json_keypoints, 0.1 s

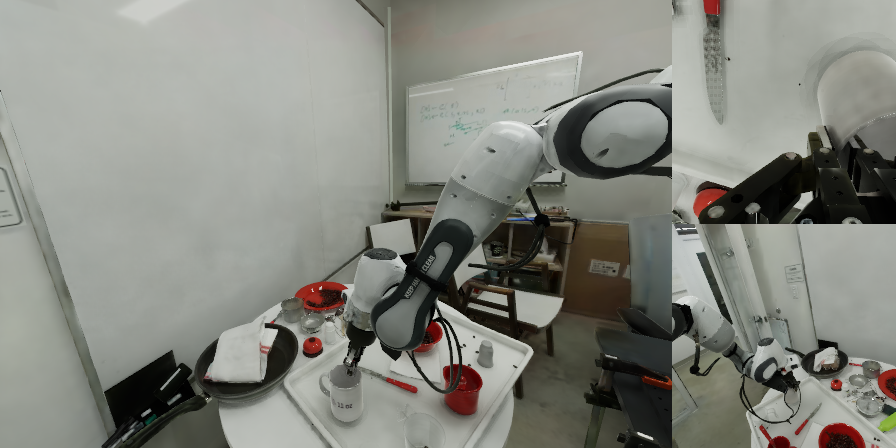R 702 75 108, 26 4 -97, -14 99 0, 7. Camera 392 565 649, 54 -80 -25, -84 -55 -6
{"arm": {"points": [671.8, 71.0, 223.7, 704.4, 61.9, 107.8, 700.6, 88.6, 107.8]}}

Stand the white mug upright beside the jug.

{"arm": {"points": [621.1, 89.3, 230.2, 655.0, 86.2, 114.7, 650.6, 106.0, 114.7]}}
